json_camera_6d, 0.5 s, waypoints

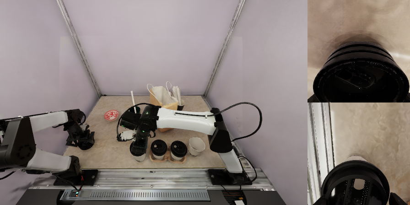R -82 225 535, -27 71 65, 1 -67 74, 76. L -443 262 649, 0 80 60, 98 -13 17, 94. Camera 663, 0 -77 -64
{"right": {"position": [-0.082, 0.225, 0.535], "rotation": [-0.964, -0.200, -0.175, 0.006, -0.675, 0.738], "gripper": 0.076}, "left": {"position": [-0.443, 0.262, 0.649], "rotation": [-0.218, -0.584, 0.781, 0.976, -0.132, 0.174], "gripper": 0.094}}

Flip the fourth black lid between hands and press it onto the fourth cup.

{"right": {"position": [-0.082, 0.227, 0.537], "rotation": [-0.966, -0.196, -0.171, 0.006, -0.673, 0.740], "gripper": 0.065}, "left": {"position": [-0.446, 0.249, 0.655], "rotation": [-0.227, -0.615, 0.755, 0.974, -0.136, 0.182], "gripper": 0.095}}
